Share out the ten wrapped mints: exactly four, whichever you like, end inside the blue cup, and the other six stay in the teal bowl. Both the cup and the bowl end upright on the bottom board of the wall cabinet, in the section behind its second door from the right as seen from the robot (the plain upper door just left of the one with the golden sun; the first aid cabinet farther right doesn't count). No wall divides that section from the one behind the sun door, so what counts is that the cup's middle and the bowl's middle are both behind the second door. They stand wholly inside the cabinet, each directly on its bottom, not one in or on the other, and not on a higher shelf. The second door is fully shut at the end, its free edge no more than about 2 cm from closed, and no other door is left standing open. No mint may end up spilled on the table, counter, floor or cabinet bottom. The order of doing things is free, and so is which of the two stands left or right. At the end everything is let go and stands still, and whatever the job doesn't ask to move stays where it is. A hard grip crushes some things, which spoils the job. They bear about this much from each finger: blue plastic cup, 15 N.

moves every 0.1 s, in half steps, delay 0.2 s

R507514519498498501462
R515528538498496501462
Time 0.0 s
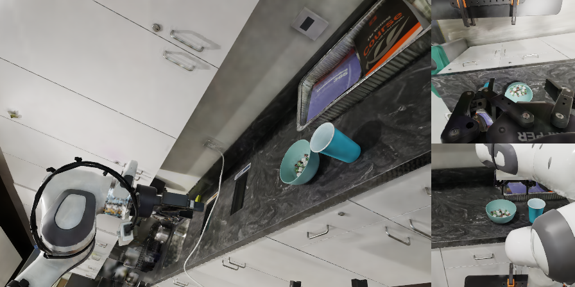C513 R387549375513598512417504555087e340480252

R524542561497494502464
R533554574495492503474
R536556579493492504484
R541554583492492503493
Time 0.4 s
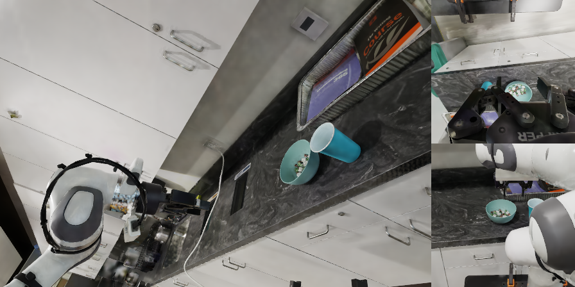C513 R388553379512598513416503554061e342476256

R546550587492490503500
R547550589492490503500
R538536571494492502500
R538538571494492502500
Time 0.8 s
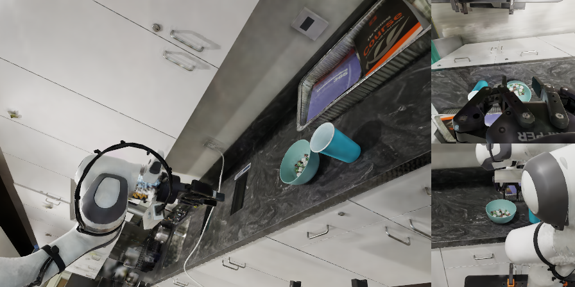C513 R392561389510599511414503552049e348467271

R540540574496490500500
R542544582496490500500
R537536566496492500500
R538538571496492500500
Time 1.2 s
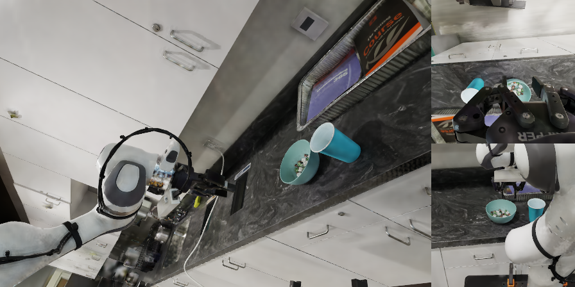C513 R395568398508599509413502549049e355461285

R539542577496490500500
R542546585496490500500
R534538569496492500500
R536542572497492502500
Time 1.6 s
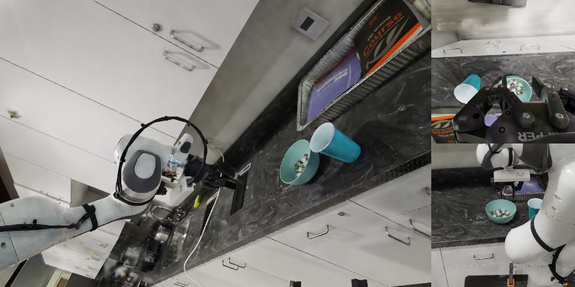C513 R399573405507599508412502547049e360459296

R539544577497490502500
R542548585497488502500
R535538570497490499500
R536542572498492501500
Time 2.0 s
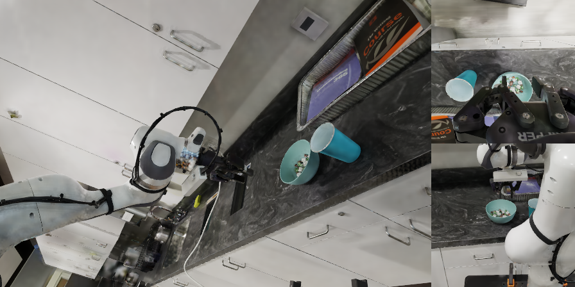C513 R403580415505600506410502544049e368460311

R536544576498490501500
R542548585497490502500
R537538569498492501500
R539542573498492501500
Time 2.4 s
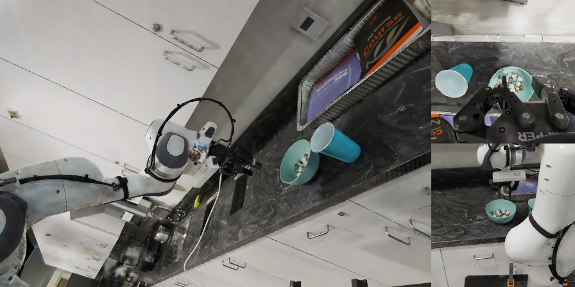C513 R406586423504600505409502542049e374462321

R541544576497490502500
R543548584497490502500
R537538569498492501500
R538542568496492500500
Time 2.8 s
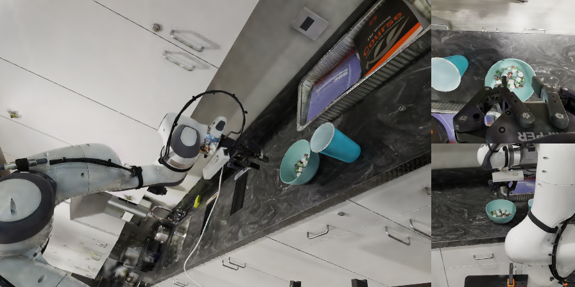C513 R410593433502600503408501539049e380467332

R539540565496490500500
R539538565496490500500
R536534557494492502500
R529524543494494502500
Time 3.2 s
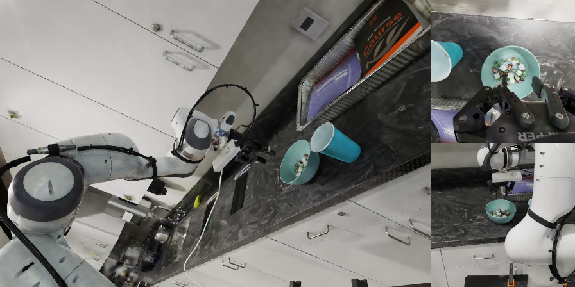C513 R413599443501600503407500537049e386473341

R525520536496494500500
R522514531494494499500
R522512527494494499500
R519510523494494499500
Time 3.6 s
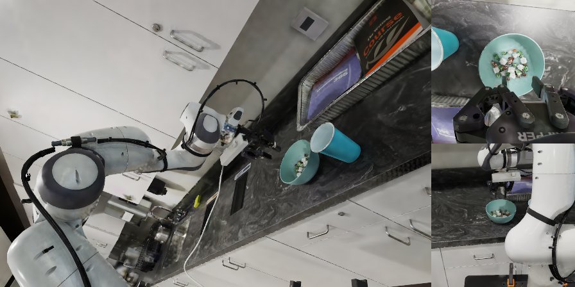C513 R416604449500600503406499535049e389478348

R518508522494494499500
R517508520494494499500
R517508520494494499500
R517508520496494498500
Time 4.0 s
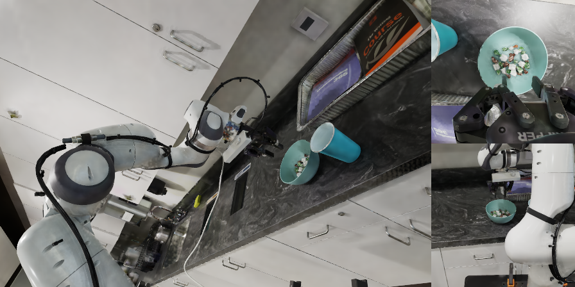C513 R418606452500600502406499534049e391481350

R514506515496494498500
R511502510496494498500
R510498505496494498500
R509496504496496498500
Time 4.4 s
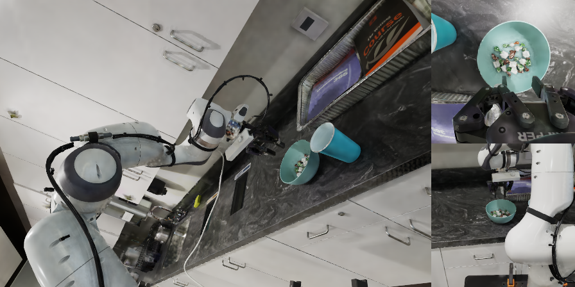C513 R419607454499600502406499534049e392483352

R508496502496496498500
R508496502496496498500
R507496500
R506498501
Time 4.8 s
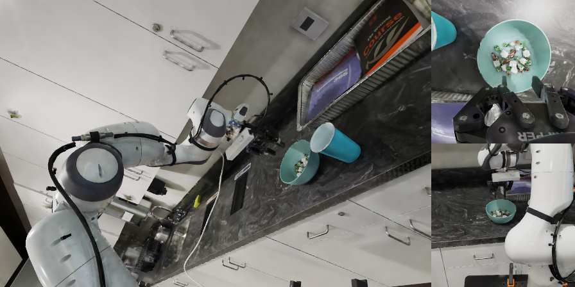C513 R419607454499600501406499533049e392484353

hold
hold
hold
hold
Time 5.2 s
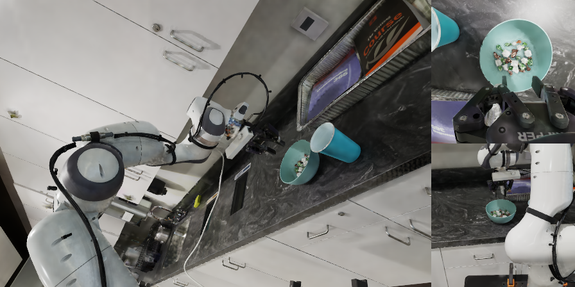C513 R420607455500600500405500532049e392484353

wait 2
R503506486500508500500
R506514475499516498500
R508528460498526497500
R507538448500534496500
R504548457501528494500
R499552468504522495500
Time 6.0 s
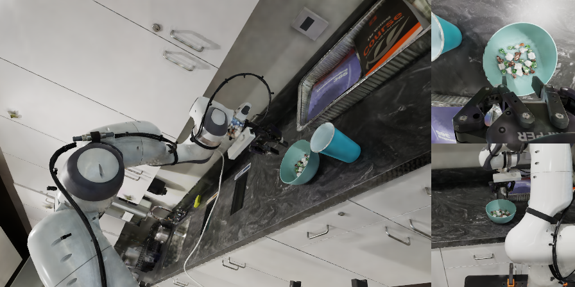C513 R422609451501600498407501537049e392484353

R498560489505514497488
R500568504505510497488
R502580511503508498490
R500584512503506498500
